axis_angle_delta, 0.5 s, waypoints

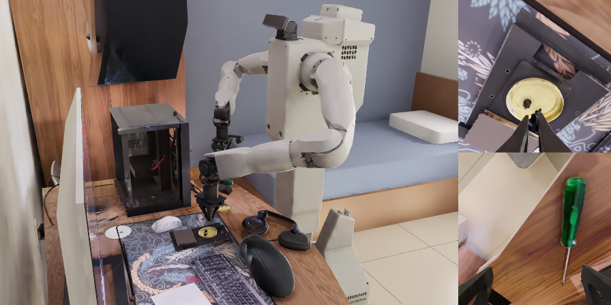R 294 -241 122, 0 0 -100, 65 76 0, 79. L 520 260 71, 2 0 -100, -51 86 -1, 9. Camera 976 1695 883, -33 -88 -34, -94 35 0

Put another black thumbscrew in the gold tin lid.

right position: 0.0 0.0 0.0; rotation: 0.53 -0.74 0.41 0.1; gripper: 8.0
left position: 0.3 1.8 -3.8; rotation: 0.20 0.86 0.47 0.9; gripper: 0.0
